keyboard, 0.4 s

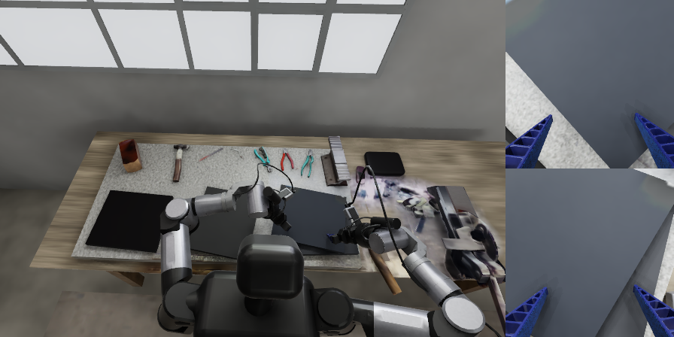R 354 1066 425, -32 81 49, 92 14 37, 103. L 114 1065 480, 41 90 17, 60 -13 -79, 103. Camera 1115, 0 82 57, 100 0 0

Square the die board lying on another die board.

R> a12 f3 w2 q1 L> d12 f1 s5
